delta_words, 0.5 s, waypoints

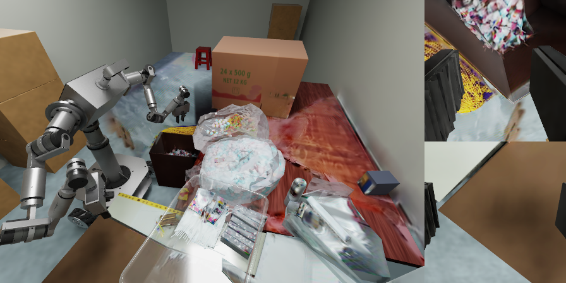R -462 761 443, -4 100 6, 42 7 -91, 72. L -263 877 1310, -17 98 8, -70 -7 -71, 40. Camera 968, 1 65 76, 100 -1 0

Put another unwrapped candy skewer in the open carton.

R tipaway 0 L right 71 up 11 near 19 ccw 1 tipright 7 open 1
